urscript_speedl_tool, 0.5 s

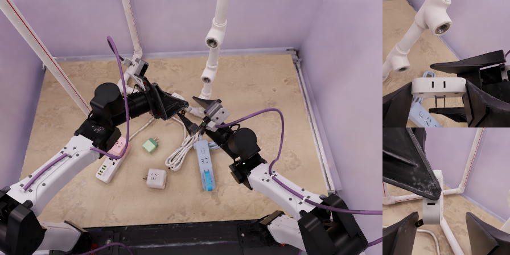R -9 641 355, -73 -19 66, 69 -18 70, 61. L -37 615 365, 85 8 52, 45 -62 -64, 65. Camera 909, 0 91 41, 100 0 0

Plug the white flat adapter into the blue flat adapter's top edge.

speedl(in_tool([-0.002, 0.001, -0.003, -0.01, 0.00, 0.01]), a=5) # right
rq_move(82) # right
speedl(in_tool([0.000, 0.000, 0.000, 0.00, 0.00, 0.00]), a=5) # left
rq_move(110) # left
